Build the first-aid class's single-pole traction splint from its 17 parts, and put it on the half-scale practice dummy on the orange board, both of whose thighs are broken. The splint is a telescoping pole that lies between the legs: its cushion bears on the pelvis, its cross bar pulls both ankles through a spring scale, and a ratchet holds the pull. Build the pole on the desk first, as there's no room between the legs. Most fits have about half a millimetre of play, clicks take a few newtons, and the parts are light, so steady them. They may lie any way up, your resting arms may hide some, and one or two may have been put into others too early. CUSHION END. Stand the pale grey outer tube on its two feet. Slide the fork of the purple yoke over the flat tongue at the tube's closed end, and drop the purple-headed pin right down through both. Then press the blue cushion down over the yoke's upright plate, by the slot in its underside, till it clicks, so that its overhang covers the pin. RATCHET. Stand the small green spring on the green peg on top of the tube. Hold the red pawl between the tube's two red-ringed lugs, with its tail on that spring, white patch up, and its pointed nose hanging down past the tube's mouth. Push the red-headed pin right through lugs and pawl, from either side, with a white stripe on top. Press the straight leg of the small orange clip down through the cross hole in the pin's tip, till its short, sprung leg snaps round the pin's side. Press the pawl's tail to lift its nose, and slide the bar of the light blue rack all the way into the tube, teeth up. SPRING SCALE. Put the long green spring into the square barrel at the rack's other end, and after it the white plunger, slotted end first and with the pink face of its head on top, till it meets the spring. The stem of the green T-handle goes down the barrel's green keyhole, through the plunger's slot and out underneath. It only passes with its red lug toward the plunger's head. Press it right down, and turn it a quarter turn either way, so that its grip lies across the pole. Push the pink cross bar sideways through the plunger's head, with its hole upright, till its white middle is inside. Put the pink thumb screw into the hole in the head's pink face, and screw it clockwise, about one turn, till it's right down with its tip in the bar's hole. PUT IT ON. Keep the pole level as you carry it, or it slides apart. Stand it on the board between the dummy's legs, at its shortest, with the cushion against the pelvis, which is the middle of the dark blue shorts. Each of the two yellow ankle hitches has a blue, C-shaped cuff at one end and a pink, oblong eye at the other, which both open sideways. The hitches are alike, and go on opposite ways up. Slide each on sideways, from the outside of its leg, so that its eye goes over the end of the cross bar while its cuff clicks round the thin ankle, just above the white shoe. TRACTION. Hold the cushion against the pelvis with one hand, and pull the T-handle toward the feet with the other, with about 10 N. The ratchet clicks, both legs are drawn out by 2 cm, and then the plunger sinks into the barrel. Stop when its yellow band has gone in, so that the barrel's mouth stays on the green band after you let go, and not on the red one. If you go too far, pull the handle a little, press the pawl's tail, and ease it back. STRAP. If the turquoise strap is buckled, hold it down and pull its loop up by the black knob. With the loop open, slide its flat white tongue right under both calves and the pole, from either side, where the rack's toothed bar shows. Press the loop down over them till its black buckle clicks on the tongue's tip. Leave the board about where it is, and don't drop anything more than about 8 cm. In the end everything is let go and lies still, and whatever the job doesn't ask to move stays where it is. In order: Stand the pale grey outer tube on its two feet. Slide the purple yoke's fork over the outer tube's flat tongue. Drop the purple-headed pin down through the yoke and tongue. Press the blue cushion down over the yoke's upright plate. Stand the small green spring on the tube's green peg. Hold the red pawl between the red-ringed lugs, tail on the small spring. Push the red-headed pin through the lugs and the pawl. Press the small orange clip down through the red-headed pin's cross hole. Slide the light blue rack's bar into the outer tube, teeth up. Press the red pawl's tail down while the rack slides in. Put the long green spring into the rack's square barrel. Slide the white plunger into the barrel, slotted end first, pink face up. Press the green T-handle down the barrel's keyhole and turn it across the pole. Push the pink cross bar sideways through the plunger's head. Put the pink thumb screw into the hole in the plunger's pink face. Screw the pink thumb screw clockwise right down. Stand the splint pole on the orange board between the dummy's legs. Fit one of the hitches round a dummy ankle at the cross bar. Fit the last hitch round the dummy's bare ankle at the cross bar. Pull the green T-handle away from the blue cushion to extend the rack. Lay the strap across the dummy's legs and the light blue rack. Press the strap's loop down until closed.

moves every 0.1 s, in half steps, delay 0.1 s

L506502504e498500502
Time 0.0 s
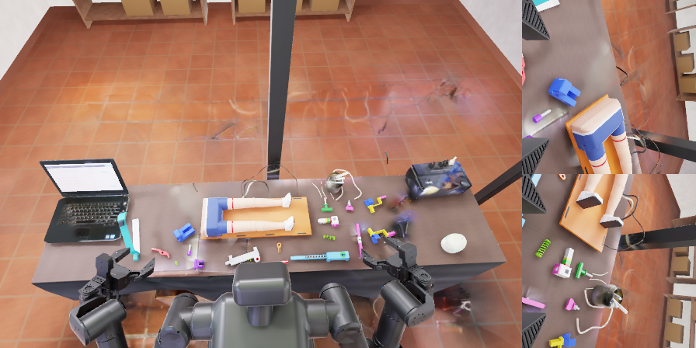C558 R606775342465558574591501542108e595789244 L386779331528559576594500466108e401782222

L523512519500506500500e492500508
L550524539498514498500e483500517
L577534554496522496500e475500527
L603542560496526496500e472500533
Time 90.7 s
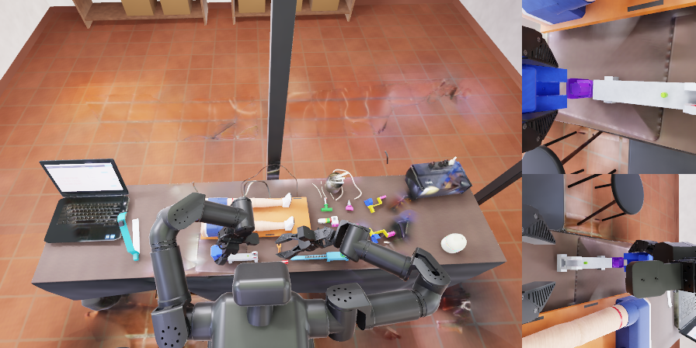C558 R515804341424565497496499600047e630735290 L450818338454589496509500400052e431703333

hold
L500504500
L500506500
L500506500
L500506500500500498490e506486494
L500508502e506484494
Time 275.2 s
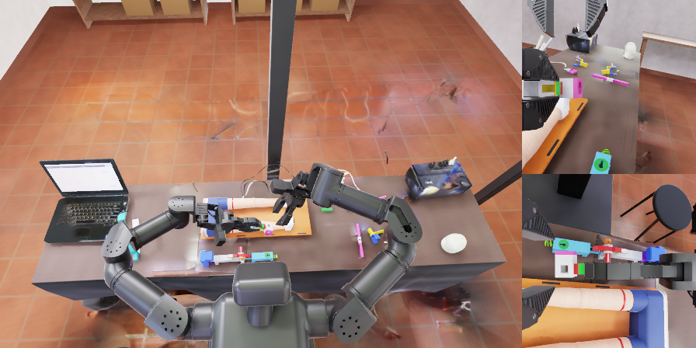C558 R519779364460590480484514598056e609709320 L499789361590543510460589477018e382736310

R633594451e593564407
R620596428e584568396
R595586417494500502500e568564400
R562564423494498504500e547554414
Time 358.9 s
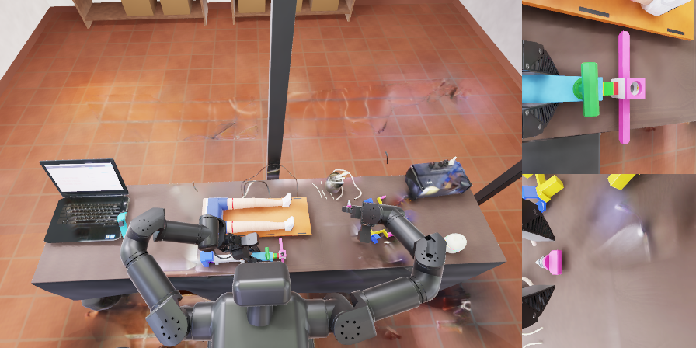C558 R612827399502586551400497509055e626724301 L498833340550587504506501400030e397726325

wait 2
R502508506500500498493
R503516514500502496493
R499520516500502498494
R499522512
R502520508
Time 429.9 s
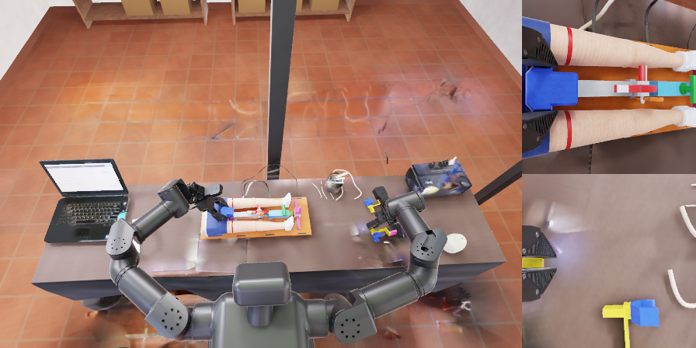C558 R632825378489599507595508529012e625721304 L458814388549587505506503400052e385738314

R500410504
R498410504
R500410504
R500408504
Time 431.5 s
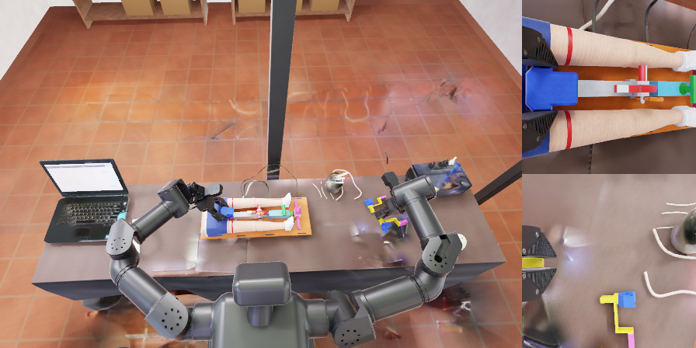C558 R631800381491599508595507529012e623712303 L458814388549587505506503400052e385738314

R475458597519498487490e465464548
R455450626523496483490e451460561
R432444644525496483490e436462575
R401444659529496486490e421468582
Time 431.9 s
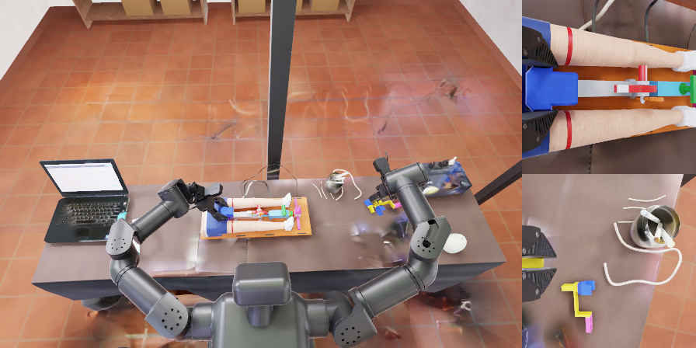C558 R623790405501597523595492530012e614706313 L458814388549587505506503400052e385738314

R373448663531498490490e411478583
R345456658530498494490e401488583
R322468644528500498490e394500578
R313480622524502501490e392510570
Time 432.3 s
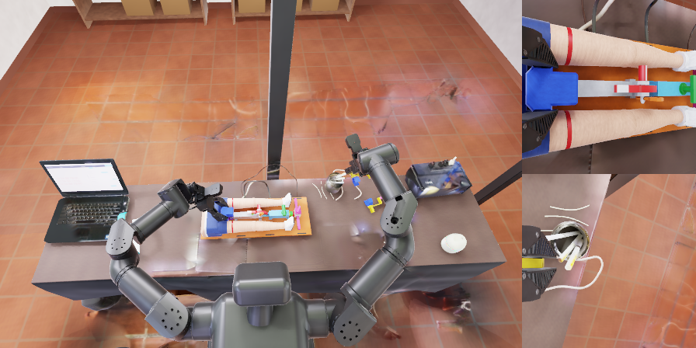C558 R594780437506589544594480527012e596703329 L458814388549587505506503400052e385738314

R314490596520504505490e397518558
R330500571516506509490e407522545
R353506548512506509490e422522534
R390510530508504506490e441520523
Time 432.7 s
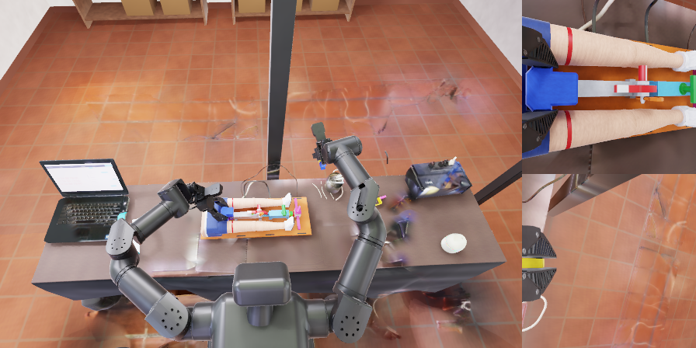C558 R561778452504584555596482520012e579705338 L458814388549587505506503400052e385738314

R431508516504502506490e465514512
R474504507e486506505
R494500504
hold
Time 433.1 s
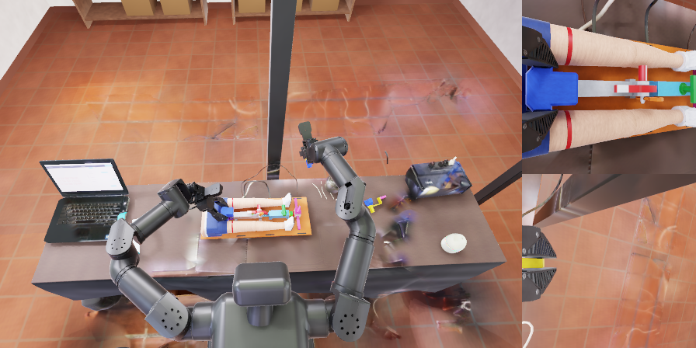C558 R552779454503583556597484520012e572708341 L458814388549587505506503400052e385738314

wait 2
R478524497498502502490e492514506
R427592478490508507490e471548518
R369670443475514517490e448590527
R343718403465518520490e437618525
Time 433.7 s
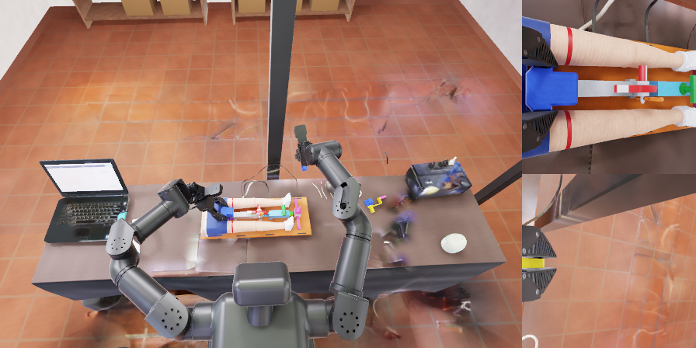C558 R540795450502587550599490514012e568716343 L458814388549587505506503400052e385738314

R358706388463518518490e443614513
R405644409471512510490e458582504
R458562458486506505490e480538501
R490512493
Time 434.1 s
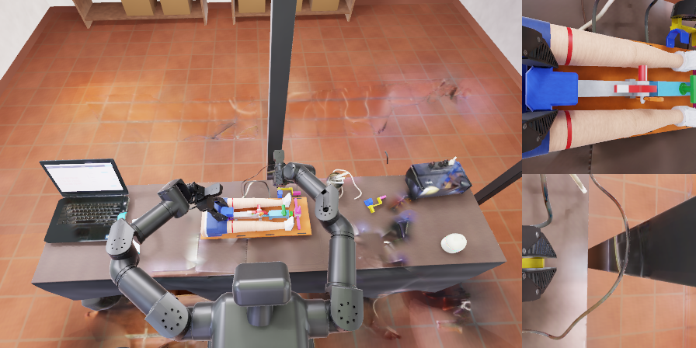C558 R520824433498595532600500506012e560731345 L458814388549587505506503400052e385738314

hold
R496502498
R496502498
R496502498
hold
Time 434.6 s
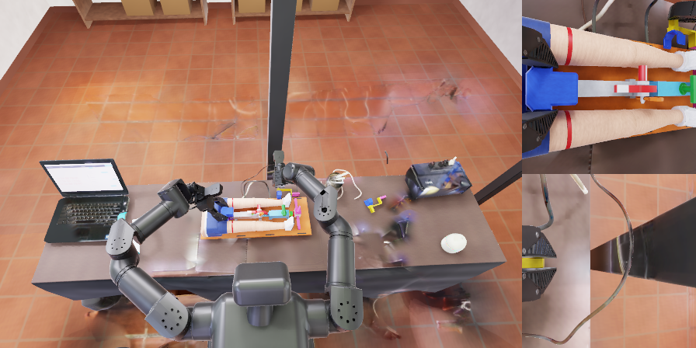C558 R520824434498595533600500505012e559732345 L458814388550587505506503400052e385738314

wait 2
R500500498
R500500496
R502500496
R502498496
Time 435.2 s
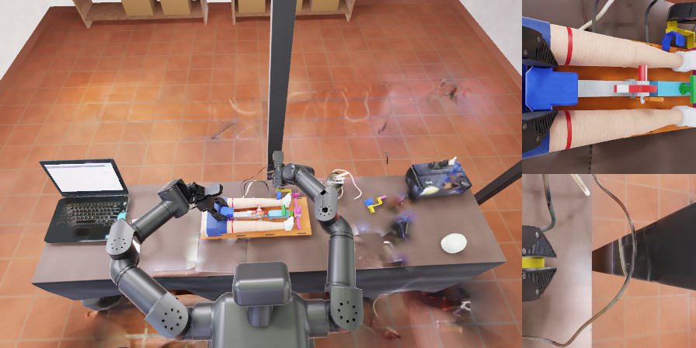C558 R520824433498595532600500505012e560732345 L458814388550587505506503400052e385738314

R502498496
R502496496
R502496496
R502496498502500500490
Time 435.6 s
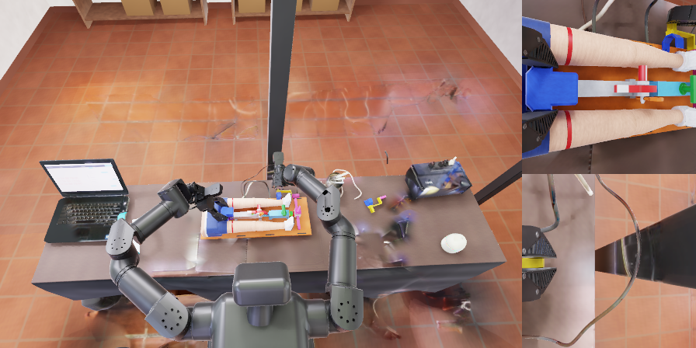C558 R520824431498595532600500505012e562732345 L458814388550587505506503400052e385738314

R502498498
R504498496
R504498498
R504496498
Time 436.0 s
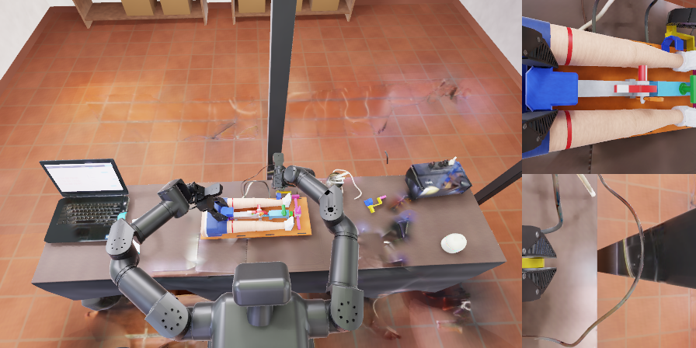C558 R520824430498595533600501505012e564732345 L458814388550587505506503400052e385738314

R502496498e518506499
R502498498e518506497
R500502494
R502502494
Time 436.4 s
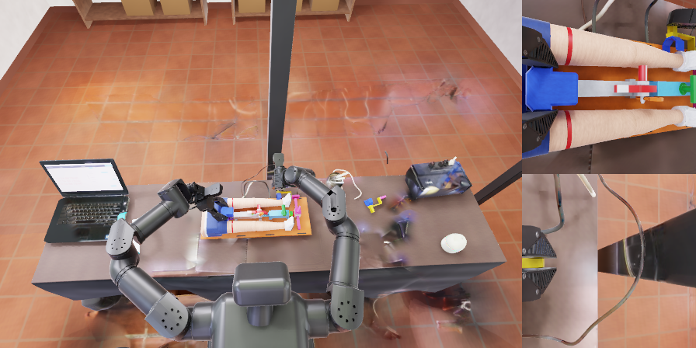C558 R520824430498594533600500505012e566732345 L458814388550587505506503400052e385738314

R502500496
R502498496
R502498496
R502498496
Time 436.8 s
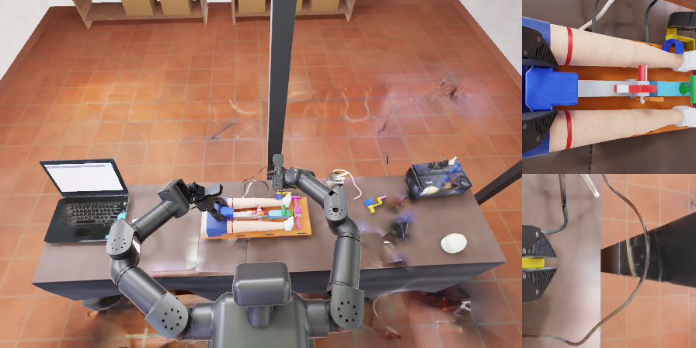C558 R520824429498594533600500505012e567732345 L458814388550587505506503400052e385738314

R502498496
R502498498
R504498498
R502498496
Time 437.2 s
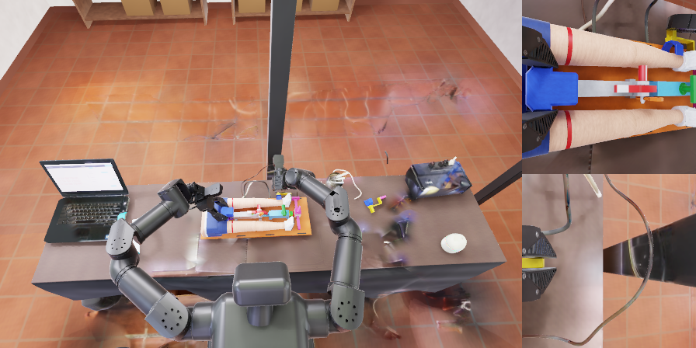C558 R520824428498594533600500506012e568732345 L458814388550587505506503400052e385738314

R502498496
R502498496
R504496496
R502496498
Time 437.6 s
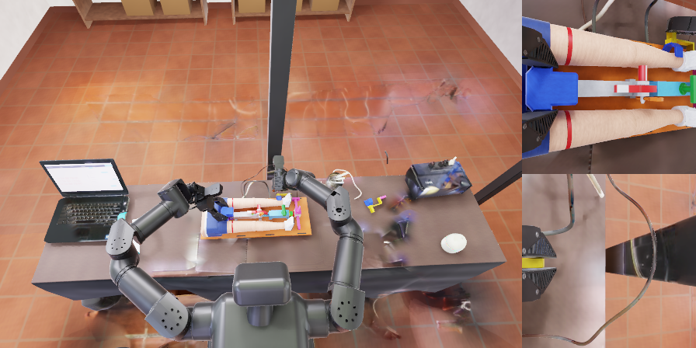C558 R520824427498594533600500505012e570732344 L458814388550587505506503400052e385738314

R502496498
R502498496
R502498496
hold
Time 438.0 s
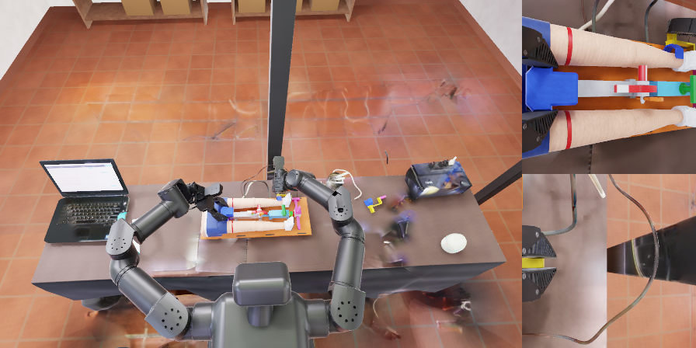C558 R520824426498594533600500505012e571732344 L458814388550587505506503400052e385738314

R502498496
R502498496
R502500494
R502500494
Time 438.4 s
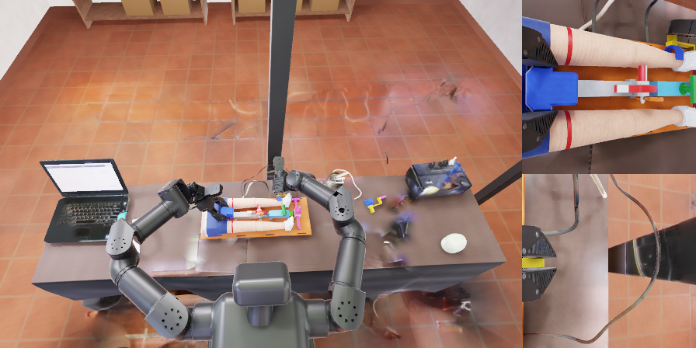C558 R520824425498594533600500505012e572732344 L458814388550587505506503400052e385738314

R502500494
R502498494
R502500494
R502500496
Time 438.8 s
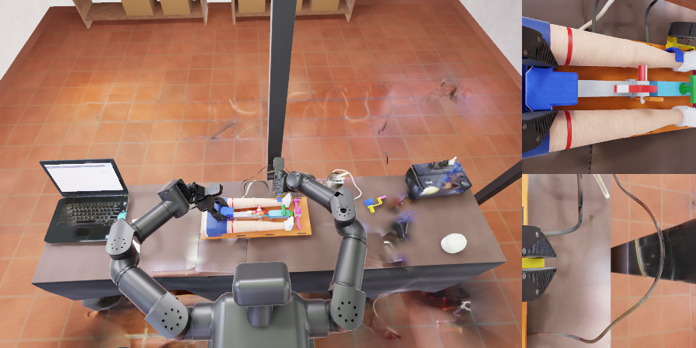C558 R520824424498594533600500505012e573732344 L458814388550587505506503400052e385738314

R502498496
R502498494
R502500494
R502500496
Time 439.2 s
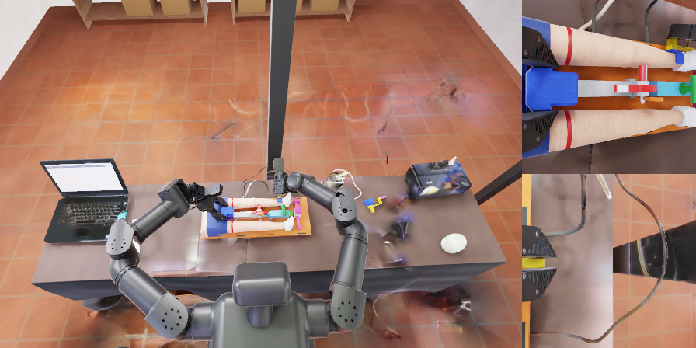C558 R520824423498594533600500505012e574732343 L458814388550587505506503400052e385738314

R502500496
R502498494
R502500494
R502500496
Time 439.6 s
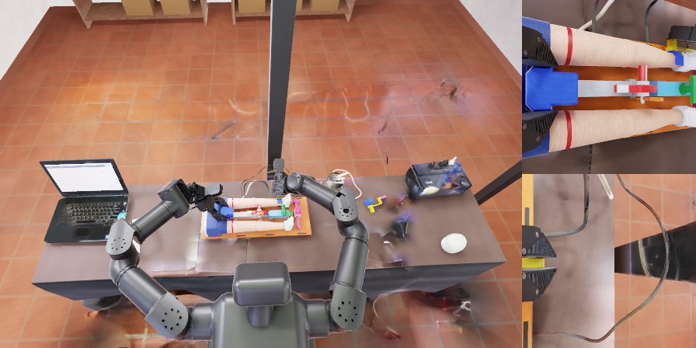C558 R520824422498594533600501505012e575732343 L458814388550587505506503400052e385738314

R502500496
R502500496
R502500496
R500500496
R500500496
R500500496
R500500496
R500500496
R500500496500500500514
R500500496500500500509
R500500498500500500507
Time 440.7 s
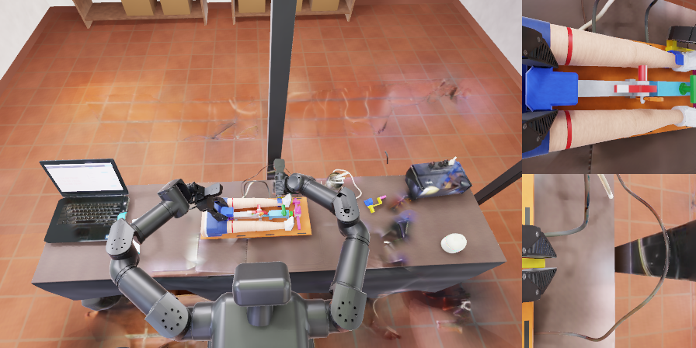C558 R520824422498594533600501505019e576732343 L458814388550587505506503400052e385738314

R502500500
hold
hold
hold
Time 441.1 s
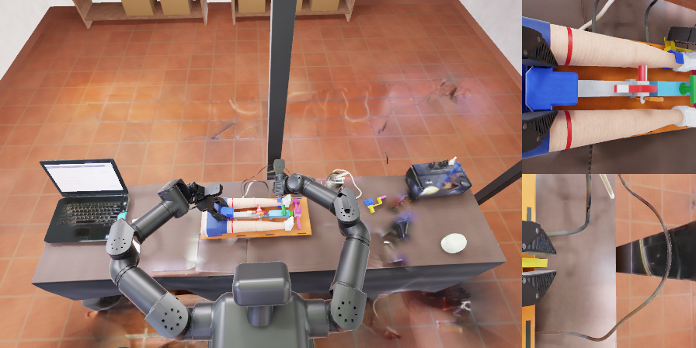C558 R520824422498594533600501505020e576731343 L458814388550587505506503400052e385738314

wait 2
R500488500
R500474500
R500450502
R500438502
R498426504502498502535
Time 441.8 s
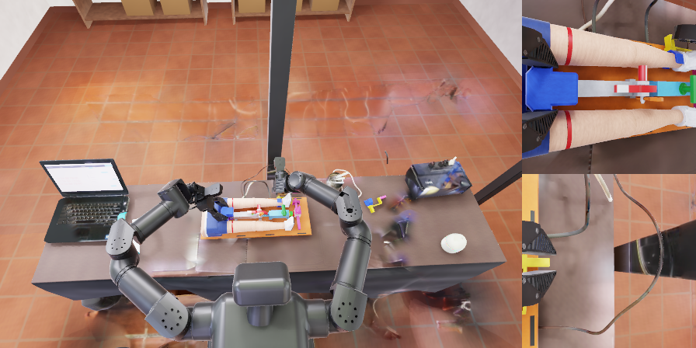C558 R521816422498594533600500505020e577728343 L458814388550587505506503400052e385738314

R498422504502498500535
R500448504502500500527
R498480504502500500511
R500500498
